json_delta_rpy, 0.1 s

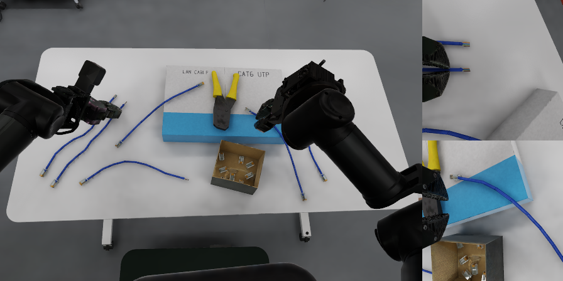R 511 -164 124, 13 32 -94, -95 31 -2, 20. L 604 254 14, 45 -32 -83, -57 -82 1, 4. Camera 131 20 862, 40 -7 -92, -2 -100 6

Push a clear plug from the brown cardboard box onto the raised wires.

{"right": {"position": {"x": -11.3, "y": 7.8, "z": -0.3}, "rotation": {"roll": -0.9, "pitch": 0.3, "yaw": 3.6}, "grip": 0.22}, "left": {"position": {"x": 2.1, "y": -0.3, "z": 1.9}, "rotation": {"roll": 0.1, "pitch": -0.2, "yaw": 0.0}, "grip": 0.00}}
